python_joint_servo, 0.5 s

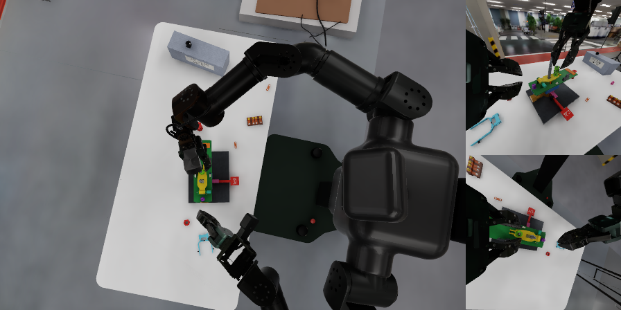R joints -98 -19 114 -69 -46 5 63, 489 30 167, -24 45 -86, 88 47 0, 27. L joints -14 76 -39 -140 -20 32 -27, 449 183 168, 66 -39 -65, -63 18 -75, 17. Camera 368 57 1193, 2 -11 -99, -98 -22 1
right.servo_j([-1.710, -0.330, 1.998, -1.197, -0.809, 0.084, 1.092])
right.gripper.move(0.027)
left.servo_j([-0.240, 1.327, -0.679, -2.437, -0.340, 0.553, -0.475])
left.gripper.move(0.017)

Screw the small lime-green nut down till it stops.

right.servo_j([-1.633, -0.202, 1.987, -0.896, -0.735, -0.199, 1.292])
